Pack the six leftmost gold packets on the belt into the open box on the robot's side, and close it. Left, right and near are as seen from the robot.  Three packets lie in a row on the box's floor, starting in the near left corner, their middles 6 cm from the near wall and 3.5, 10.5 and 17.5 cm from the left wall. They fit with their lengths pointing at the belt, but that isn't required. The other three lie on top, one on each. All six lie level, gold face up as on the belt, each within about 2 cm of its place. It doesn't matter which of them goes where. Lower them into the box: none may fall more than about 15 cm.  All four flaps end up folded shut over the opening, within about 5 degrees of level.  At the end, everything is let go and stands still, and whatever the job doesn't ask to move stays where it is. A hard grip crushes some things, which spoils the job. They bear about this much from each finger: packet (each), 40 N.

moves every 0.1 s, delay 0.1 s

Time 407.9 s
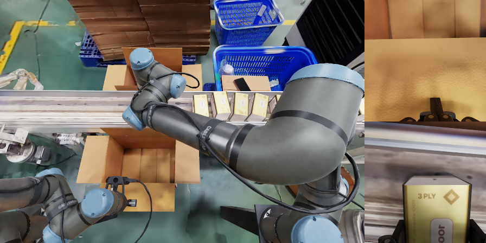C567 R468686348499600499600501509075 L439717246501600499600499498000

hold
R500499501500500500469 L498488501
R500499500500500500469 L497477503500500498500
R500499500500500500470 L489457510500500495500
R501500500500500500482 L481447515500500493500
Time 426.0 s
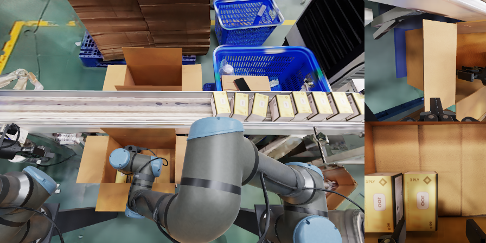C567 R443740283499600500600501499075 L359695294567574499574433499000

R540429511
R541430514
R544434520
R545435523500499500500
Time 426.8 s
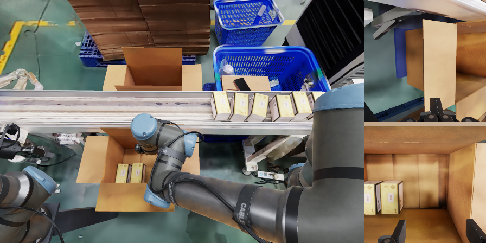C567 R474693297499600500600501501075 L359695294567574499574433499000

R551449539500497500500
R552451540
R555460544500497500500
R558467546
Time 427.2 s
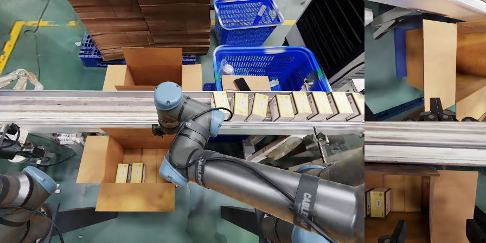C567 R493675311500600500600500504075 L359695294567574499574433499000

R562481548500498500500
R563488549500498501500
R564497550
R565499550500498500500
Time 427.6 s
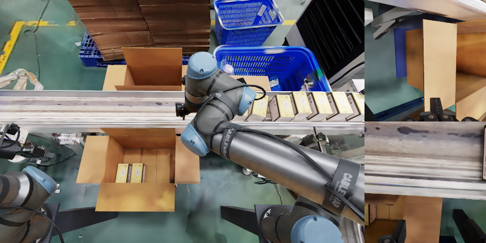C567 R516668328499600500600501506075 L359695294567574499574433499000

R561504547
R558510545500498500500
R547520536
R538526530
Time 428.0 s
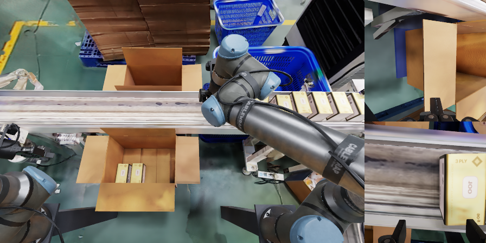C567 R538670344499600500600501508075 L359695294567574499574433499000

R525527519
R520524515
R510513507
R505506503
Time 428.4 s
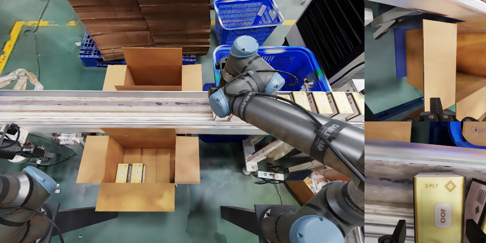C567 R547678352499600500600501509075 L359695294567574499574433499000

hold
hold
R501505499
R501509500
R501512500499500499500
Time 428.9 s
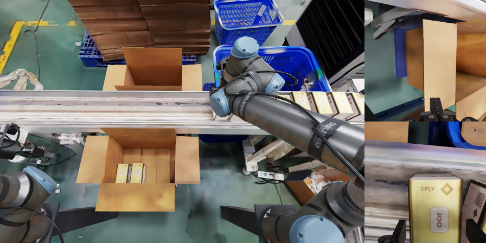C567 R548680352499600500600501509075 L359695294567574499574433499000

R501510500
R500507500
R500504501
R500504500
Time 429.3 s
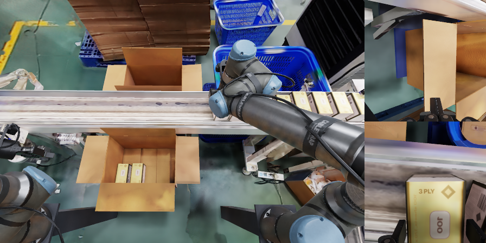C567 R548682352500600499600500509075 L359695294567574499574433499000

R500504500
R500504500
R500504500
R500504500
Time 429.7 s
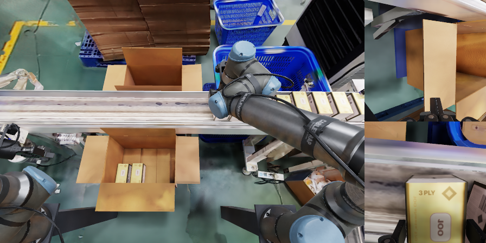C567 R548684352500600499600500509075 L359695294567574499574433499000

R500504500
R500507500
R500509500
R500508499
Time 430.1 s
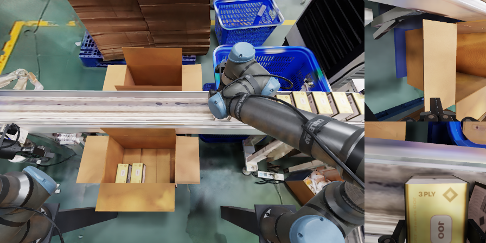C567 R548685352500600499600500509075 L359695294567574499574433499000

R500504500
hold
hold
hold
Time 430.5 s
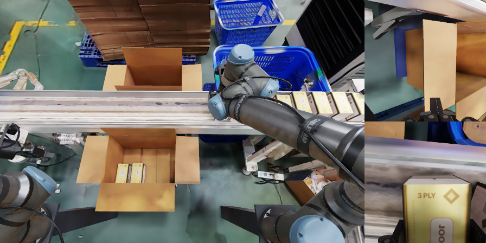C567 R548687352500600499600500509075 L359695294567574499574433499000

hold
R500500500500500500469
R500500500500500500469
R500500500500500500470
R500500500500500500482
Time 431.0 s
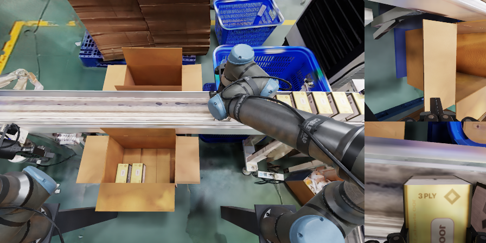C567 R548687352500600499600500509062 L359695294567574499574433499000

R500489500500500500482
R500478500500500500482
R500457500
R500445500
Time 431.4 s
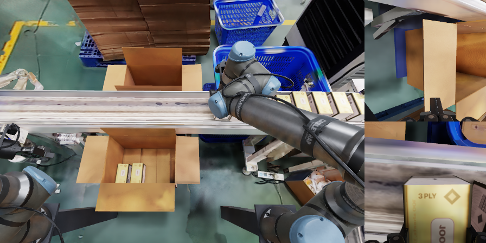C567 R548682352500600499600500509062 L359695294567574499574433499000

R490436493
R480437485
R460459470501501500490
R448481461
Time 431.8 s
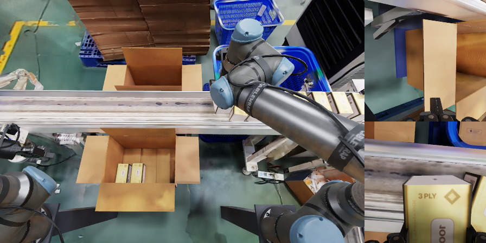C567 R543661349500600499600500509062 L359695294567574499574433499000

R439500453500502500490
R439501454
R439502453500502500490
R439502453500502500490
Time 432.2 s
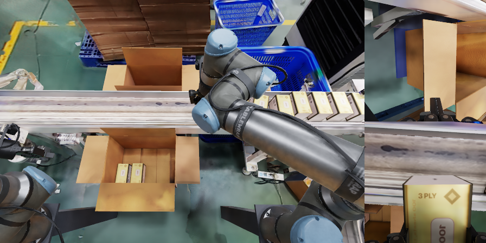C567 R522659333500600499600500507062 L359695294567574499574433499000

R440503453500503500490
R440503454
R439504454500502500490
R438504454
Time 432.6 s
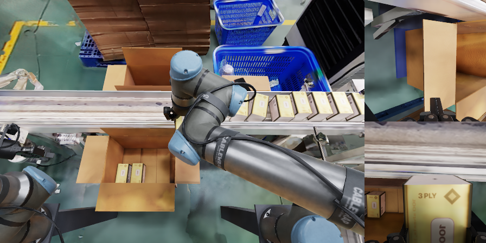C567 R500660317500600499600500504062 L359695294567574499574433499000

R439510454501502500490
R440516455501502501490
R443526457
R445532459500502500490
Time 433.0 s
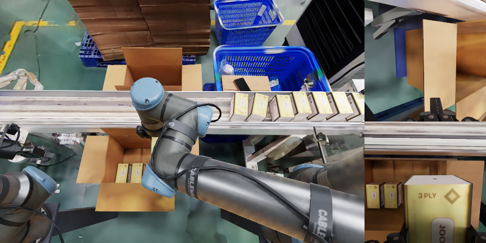C567 R477665301500600500600500501062 L359695294567574499574433499000

R452534463
R457531468500502500490
R469523477
R477517483
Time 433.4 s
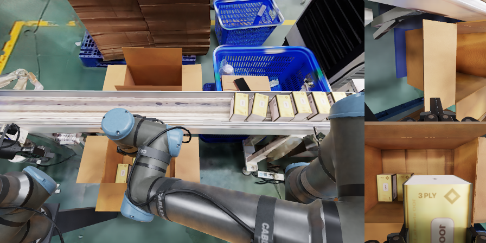C567 R460676288500600500600500499062 L359695294567574499574433499000

R490508492
R496504496
hold
hold
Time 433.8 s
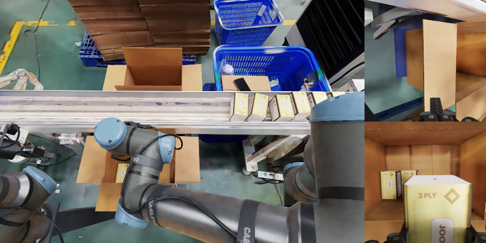C567 R456679285500600500600500499062 L359695294567574499574433499000

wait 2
R500512500
R500524500
R500547500
R500561500
R500576498
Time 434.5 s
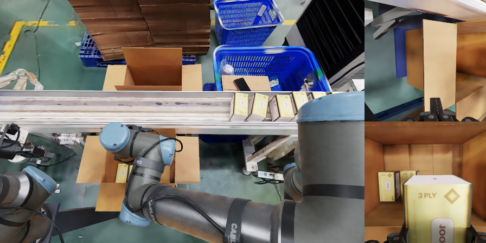C567 R456690285499600500600501499062 L359695294567574499574433499000

R501580497
R501583496
R501583496
R500583495
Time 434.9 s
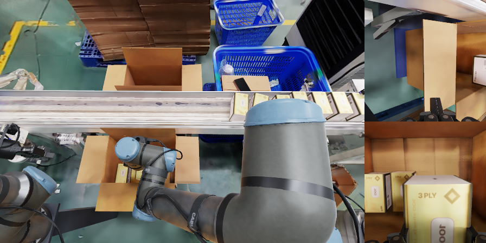C567 R456719284499600500600501499062 L359695294567574499574433499000

R501583495
R501582496
R500581498
R491565499
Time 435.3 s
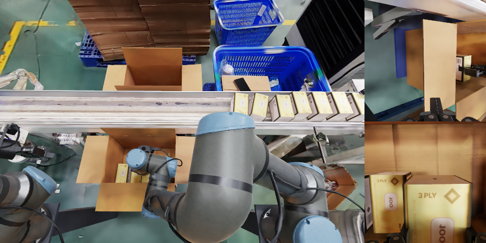C567 R456749283500600500600500499062 L359695294567574499574433499000

R482549500
R476524500
R477511500
R492501499
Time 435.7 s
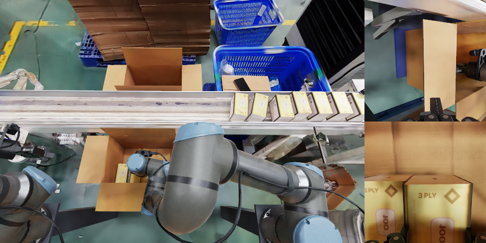C567 R451765283499600500600501499062 L359695294567574499574433499000

R506501499
R513508499
R506512501
R502515501
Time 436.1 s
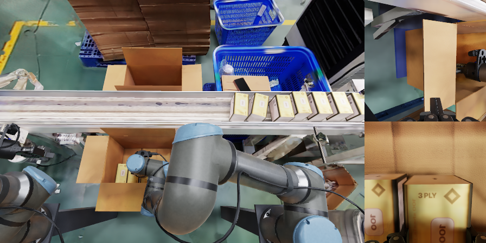C567 R451766282500600500600500499062 L359695294567574499574433499000

R501514501
R500508501
R500504501
hold
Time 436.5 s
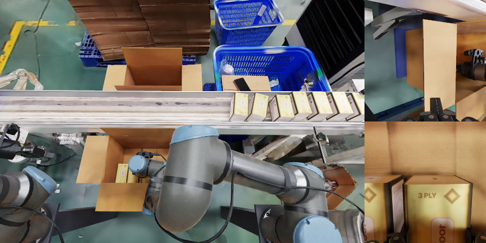C567 R451770282500600500600500499062 L359695294567574499574433499000

hold
R500500500499501500514
R500500500499501500513
R500500500499500500513
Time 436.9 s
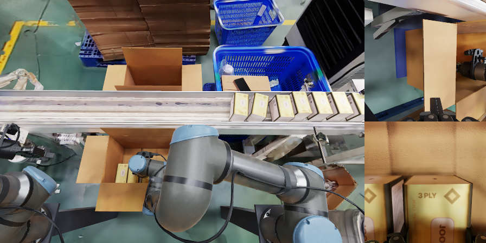C567 R451770282499600500600501499065 L359695294567574499574433499000

R500500500500500499507
R500489500
R500477500
R500454500
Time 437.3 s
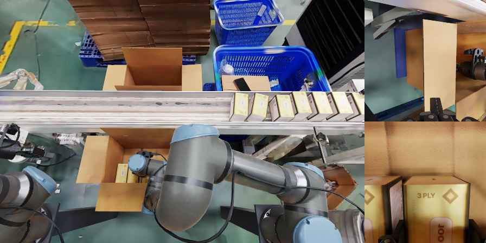C567 R452769283501600500600499498075 L359695294567574499574433499000

R501440500
R505426502
R509422504
R512419506
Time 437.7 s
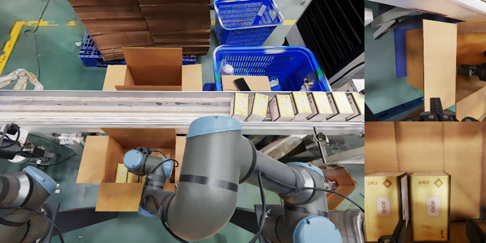C567 R453748283501600500600499498075 L359695294567574499574433499000

R514420506
R521422511
R527425514
R536431521500502501500
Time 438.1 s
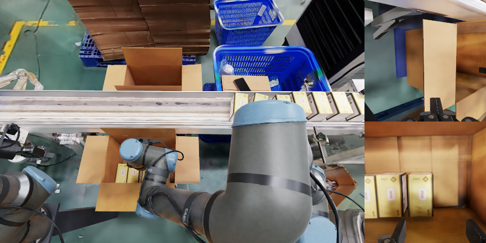C567 R459719286501600500600499498075 L359695294567574499574433499000

R541435523
R549443529500503500500
R552446531500502500500
R555451533500503500500
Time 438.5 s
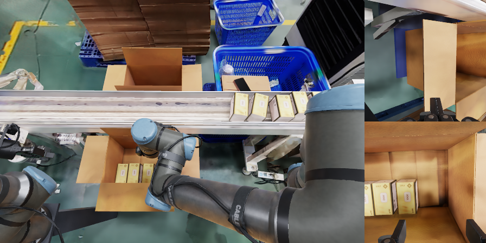C567 R475697295500600500600500496075 L359695294567574499574433499000

R555451533500503501500
R557454533500503500500
R557455534500503500500
R560461535500503500500
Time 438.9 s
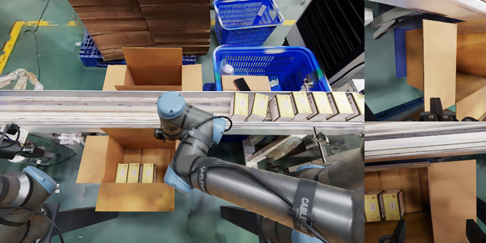C567 R495680306500600500600500492075 L359695294567574499574433499000

R562466537500503501500
R566477539500503501500
R568485539499503500500
R569494540499503500500
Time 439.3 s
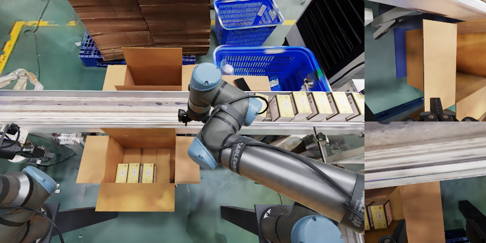C567 R518669320500600500599500488075 L359695294567574499574433499000

R568497540500503500500
R568499541501503501500
R568500541500503500500
R564506538
